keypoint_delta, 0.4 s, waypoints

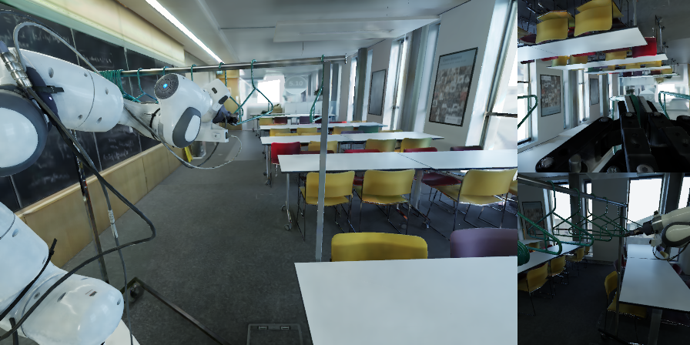R -96 86 935, 37 35 86, -92 -1 40, 9. Camera 731, -1 29 96, 100 3 0

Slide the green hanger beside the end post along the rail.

R499500496492498503508499496
